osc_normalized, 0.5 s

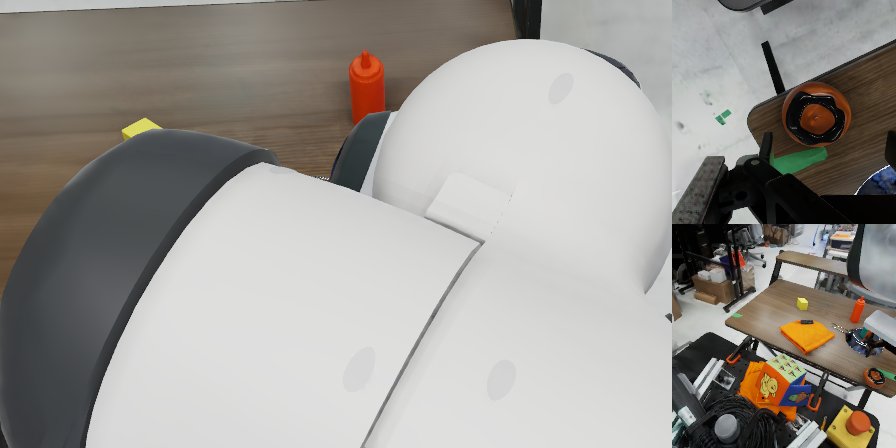R 458 -235 67, -1 0 -100, 37 93 -1, 80. Camera 88 -87 930, 47 0 -88, 1 -100 0

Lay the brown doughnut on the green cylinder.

[-0.003, -0.001, -0.003, 0.000, 0.000, 0.000, -0.82]
